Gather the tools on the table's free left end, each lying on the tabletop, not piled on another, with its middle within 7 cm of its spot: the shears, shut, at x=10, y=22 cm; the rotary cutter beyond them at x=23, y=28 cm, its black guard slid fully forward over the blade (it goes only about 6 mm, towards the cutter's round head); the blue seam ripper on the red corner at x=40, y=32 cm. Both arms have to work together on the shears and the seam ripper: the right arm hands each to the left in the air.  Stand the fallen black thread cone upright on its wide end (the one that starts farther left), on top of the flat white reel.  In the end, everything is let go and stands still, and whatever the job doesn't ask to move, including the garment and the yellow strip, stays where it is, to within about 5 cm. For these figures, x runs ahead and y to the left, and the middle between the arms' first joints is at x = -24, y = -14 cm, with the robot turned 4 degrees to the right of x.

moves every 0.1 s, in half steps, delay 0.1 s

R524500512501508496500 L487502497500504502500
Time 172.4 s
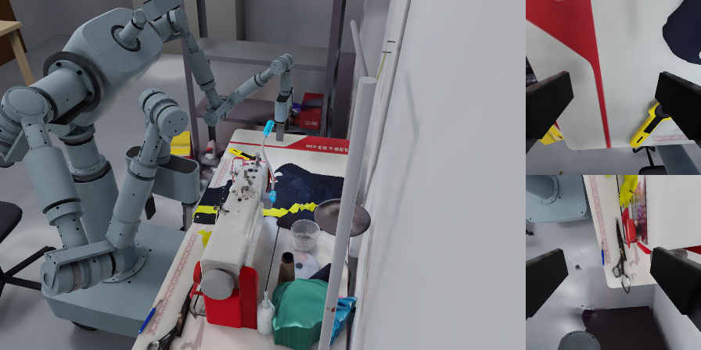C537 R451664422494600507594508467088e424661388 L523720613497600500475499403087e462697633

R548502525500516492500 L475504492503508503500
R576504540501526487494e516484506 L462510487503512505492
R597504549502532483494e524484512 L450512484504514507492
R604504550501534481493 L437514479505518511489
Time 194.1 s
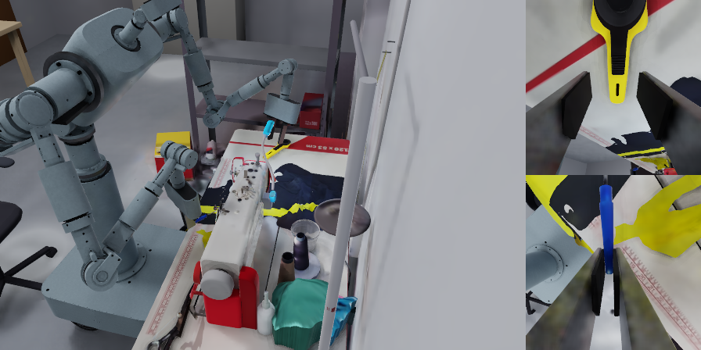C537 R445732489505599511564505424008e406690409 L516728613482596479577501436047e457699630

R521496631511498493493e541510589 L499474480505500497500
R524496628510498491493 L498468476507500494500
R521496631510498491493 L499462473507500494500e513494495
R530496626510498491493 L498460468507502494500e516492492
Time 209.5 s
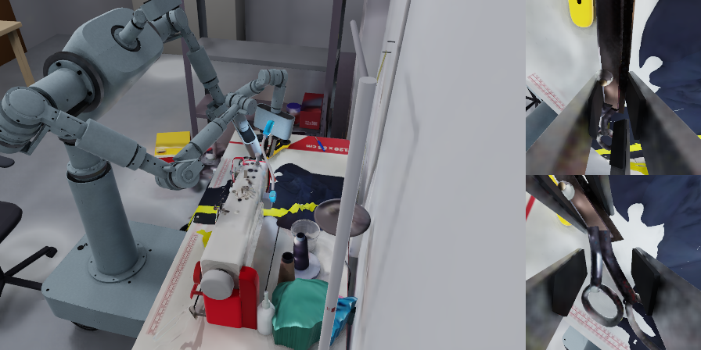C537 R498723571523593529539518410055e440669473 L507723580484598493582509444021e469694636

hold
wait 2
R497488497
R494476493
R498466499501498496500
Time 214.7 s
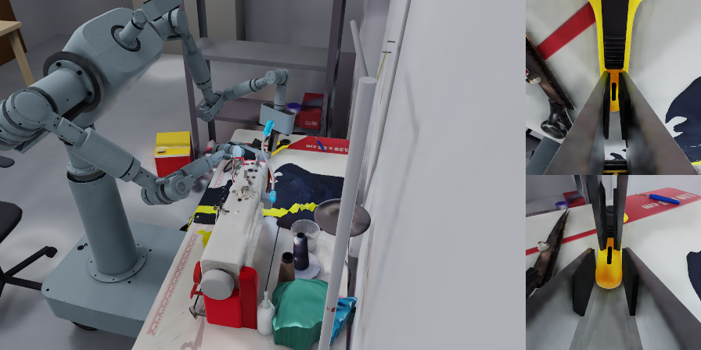C537 R508737603555549568578501437026e429682470 L512736608486598484576500435007e453700652

L509500510
L509500512
L509500512e503500495
L509500510e504500493
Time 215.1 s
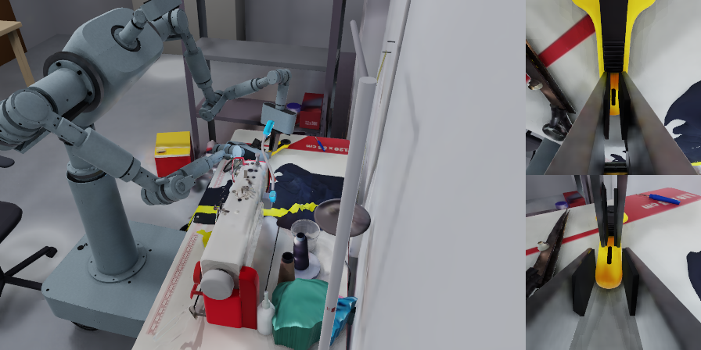C537 R508737603555549568578501437026e429682470 L513736609486598483576500435007e454699653

L505500505
L503500503
hold
hold
R500500500500500500524 L500494500
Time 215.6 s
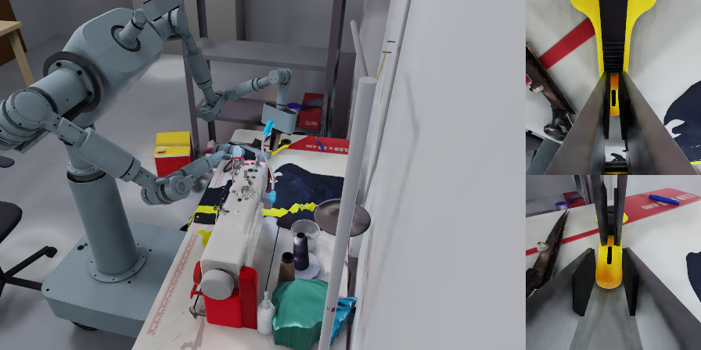C537 R508737603555548568578500437026e429682470 L514736609485597483576500435007e454699652

R500500500500500500524 L497488497
R497494495500500500510 L500476500500502500514
R491488490 L505466505500502500514
R484468479 L510456508500500500523
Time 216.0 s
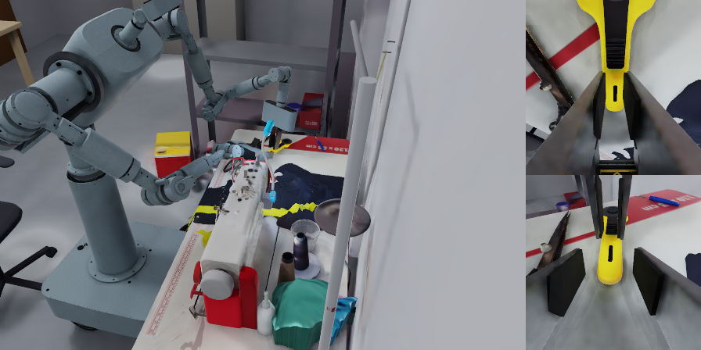C537 R508735602554548568578500438050e429682468 L514733611485598484575501434019e456699652

R478452471 L511450510500500500519
R478448469e487520458 L510458508500500498515
R478450469e486518462 L510468506500500498510
R487472483 L505484503
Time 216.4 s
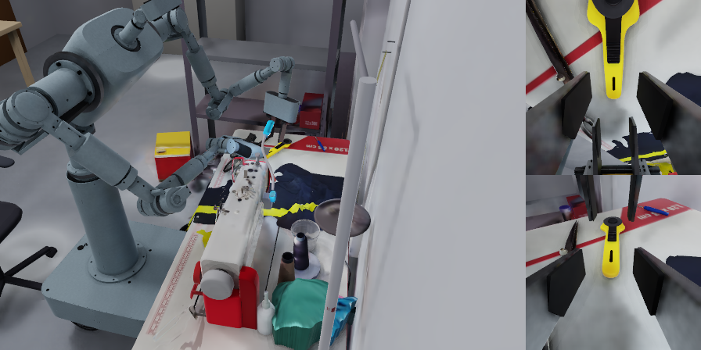C537 R504727597554549568578500438050e428685462 L516725612486598484575500434047e460696651

R499492496 L502494501e501502489
Le498502490
hold
hold
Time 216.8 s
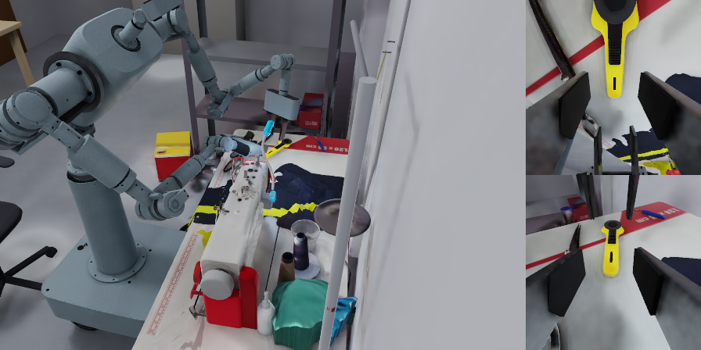C537 R502723595554548568578500438050e427686459 L516723613486598485576501435050e461696650

hold
hold
hold
hold
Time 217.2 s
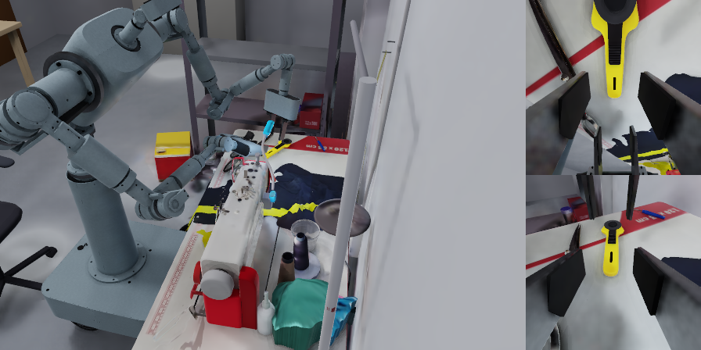C537 R502723595554548568578500438050e427686459 L516723613486598485576501435050e461696650

hold
hold
hold
hold
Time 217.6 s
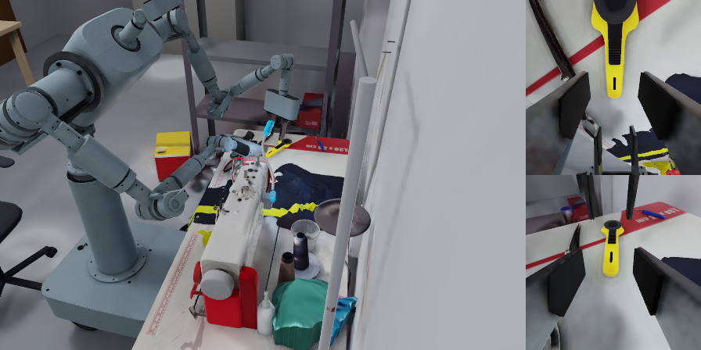C537 R502723595554548568578500438050e427686459 L516723613486598485576501435050e461696650

hold
hold
hold
hold
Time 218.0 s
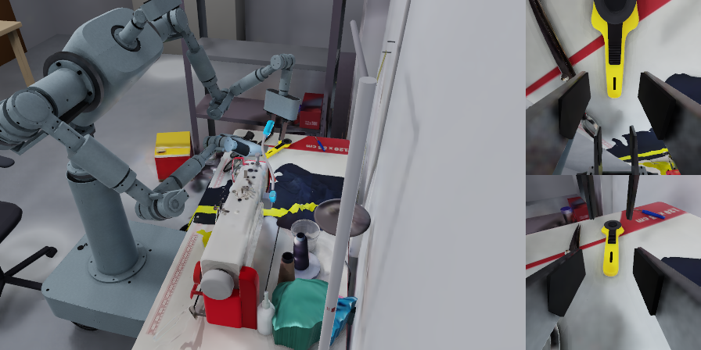C537 R502723595554548568578500438050e427686459 L516723613486598485576501435050e461696650

done
